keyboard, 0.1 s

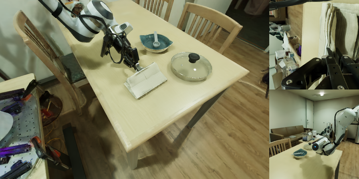R 18 426 455, 56 51 -66, -36 86 37, 9. Camera 486, 0 79 62, 100 0 0

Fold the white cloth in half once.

> a1 f2 x9
